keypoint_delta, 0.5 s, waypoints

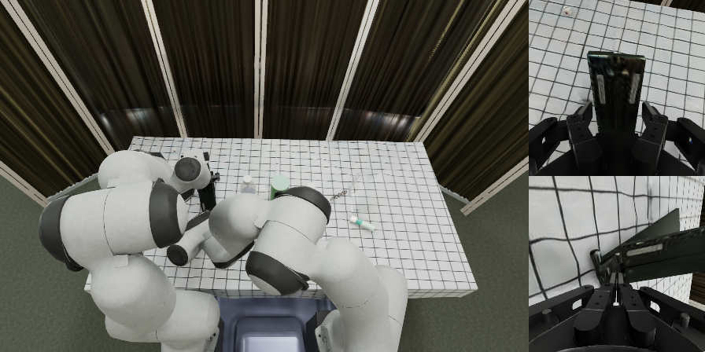R -187 1079 495, 14 73 67, 14 -69 71, 1. L -213 972 608, -5 90 44, 98 -3 17, 62. Camera 1114, 2 84 55, 100 -2 0

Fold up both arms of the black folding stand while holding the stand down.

R495515504500499501499505495 L503464492517501502479501493
